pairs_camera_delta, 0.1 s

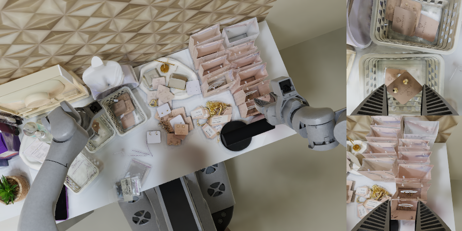R 284 -52 1145, -13 -23 96, 94 -34 5, 44. L -294 46 1305, 0 12 99, 64 76 -9, 59. Camera 1386, 0 -12 -99

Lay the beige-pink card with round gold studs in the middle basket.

R: rotation rx=-0.1 ry=+0.0 rz=+0.0 grip=+1 | L: position x=+2 y=+4 z=+31 rotation rx=-0.2 ry=-0.1 rz=+0.4 grip=-3
